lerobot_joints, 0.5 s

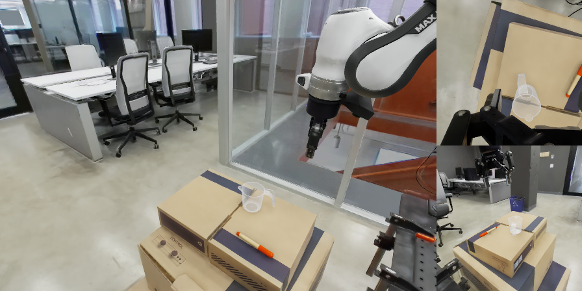R joints -2 -9 -5 -151 -11 148 -11, 444 -67 295, 9 -10 -99, -21 97 -11, 84. Camera 291 544 613, 55 -69 -47, -79 -62 -2
{"j1.pos": -2.4, "j2.pos": -8.6, "j3.pos": -5.1, "j4.pos": -150.6, "j5.pos": -11.2, "j6.pos": 147.6, "j7.pos": -10.7, "grip.pos": 100}

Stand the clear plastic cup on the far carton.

{"j1.pos": -2.5, "j2.pos": 8.0, "j3.pos": -5.0, "j4.pos": -141.2, "j5.pos": -5.2, "j6.pos": 153.1, "j7.pos": -19.9, "grip.pos": 100}
